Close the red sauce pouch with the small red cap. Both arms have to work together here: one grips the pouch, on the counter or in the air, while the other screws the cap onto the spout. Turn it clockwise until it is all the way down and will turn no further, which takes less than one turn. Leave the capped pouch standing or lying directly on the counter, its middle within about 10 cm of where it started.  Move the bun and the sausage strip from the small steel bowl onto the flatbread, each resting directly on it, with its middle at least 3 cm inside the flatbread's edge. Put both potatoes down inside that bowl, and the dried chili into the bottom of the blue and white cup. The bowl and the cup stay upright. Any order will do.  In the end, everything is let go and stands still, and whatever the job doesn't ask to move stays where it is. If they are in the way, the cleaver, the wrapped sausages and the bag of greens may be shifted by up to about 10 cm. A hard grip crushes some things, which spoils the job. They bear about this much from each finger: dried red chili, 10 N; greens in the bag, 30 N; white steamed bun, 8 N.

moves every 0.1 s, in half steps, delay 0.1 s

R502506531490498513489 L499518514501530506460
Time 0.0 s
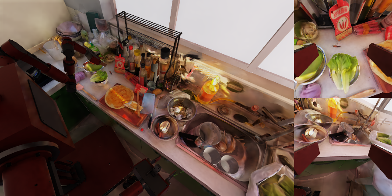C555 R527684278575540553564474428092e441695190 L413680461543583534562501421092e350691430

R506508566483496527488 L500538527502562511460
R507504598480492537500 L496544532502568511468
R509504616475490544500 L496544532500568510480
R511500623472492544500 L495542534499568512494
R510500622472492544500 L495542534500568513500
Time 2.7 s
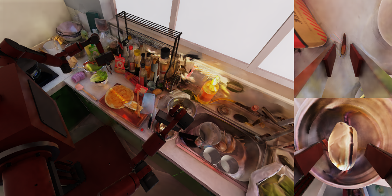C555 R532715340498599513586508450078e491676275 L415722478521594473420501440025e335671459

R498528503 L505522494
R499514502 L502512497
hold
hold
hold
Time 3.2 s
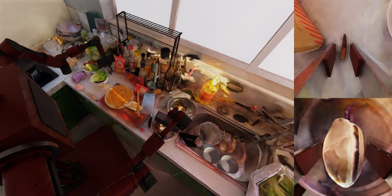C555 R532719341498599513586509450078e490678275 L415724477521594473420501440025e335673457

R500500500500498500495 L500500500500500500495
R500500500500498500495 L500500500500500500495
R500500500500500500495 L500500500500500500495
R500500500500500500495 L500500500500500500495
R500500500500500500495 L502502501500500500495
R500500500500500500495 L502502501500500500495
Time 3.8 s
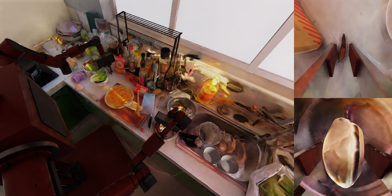C555 R532719341498599513586508450069e490678275 L415724477521594473420500440021e335673457

R500500500500500500495 L502500501500500500495
R500500500500500500495 L502500501501500498508
R500500500500500500495
R500500500500500500495
R500500500500500500495
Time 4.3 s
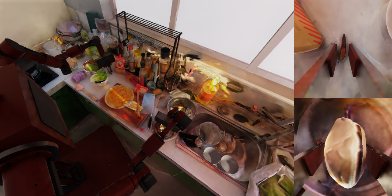C555 R532719341498599513586508450062e490678275 L415724477521594473420500439020e335673457

R500500500500500500495
R500500500500500500495
R500500500500500500495
R500500500500500500495
R500500500500500500495
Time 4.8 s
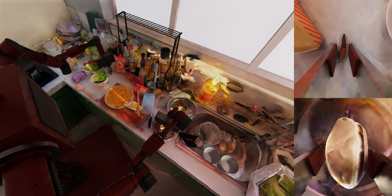C555 R532719341498599513586508450055e490677275 L415724477521594473420500439020e335673457

hold
hold
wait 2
R500468500 L494472508
R500436500 L488442516
R491414508503498500500 L484430518
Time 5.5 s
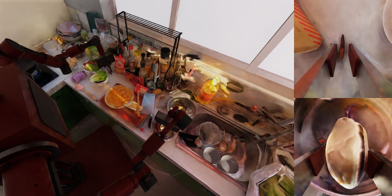C555 R532713340498599512587508451053e490676277 L414720478521594473420500440020e335671459

R480406517503496500500 L484422525
R442438549503486500500 L496418515504500501500
R407472575504478498500 L509418502510500500500
R393490585504476498500 L527432480517502497500
R390498585506476499500 L545446463520502497500
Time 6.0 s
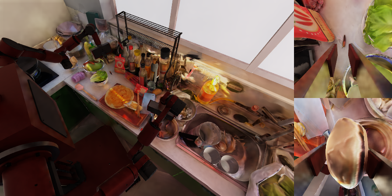C555 R514699355497599515593509463053e485670287 L415699480522596480421505439020e338665463

R390498585506476499500 L552454454521502498500
R390498585504476498500 L553460452522502497500
R389498587505476496500e428482551 L545468459517502497500
R390498588507476498500e427478548 L537476467514502498500
R389498587506476499500 L520488483508502499500
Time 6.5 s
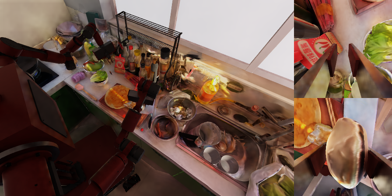C555 R484699379494598520599509485053e469666300 L427689468523597497420517442020e347664462

R388498584506476499500 L505496496
R387496586506476499500
R390496585504476498500
R401504576504478498500
R413512567504480498500
